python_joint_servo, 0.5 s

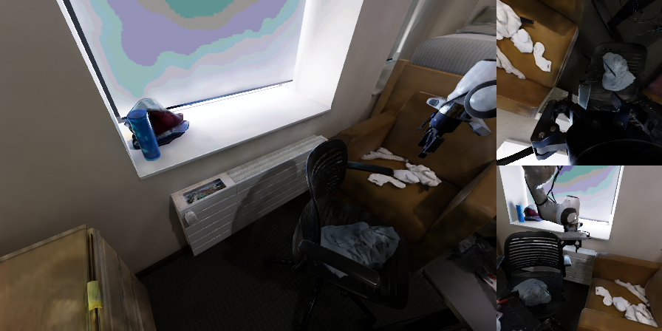R joints -13 16 18 -131 -3 149 -41, 541 66 91, 5 5 -100, -74 67 0, 88. Camera 25 890 570, 74 -15 -66, -18 -98 2
arm.servo_j([-0.219, 0.271, 0.320, -2.286, -0.061, 2.601, -0.722])
arm.gripper.move(0.088)

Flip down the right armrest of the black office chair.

arm.servo_j([-0.222, 0.262, 0.322, -2.288, -0.057, 2.596, -0.728])
